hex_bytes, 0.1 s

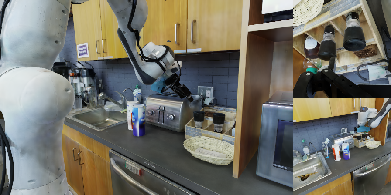R 204 186 886, 62 77 18, -28 0 96, 86. Camera 418, -1 19 98, 100 3 0

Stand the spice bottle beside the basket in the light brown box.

done
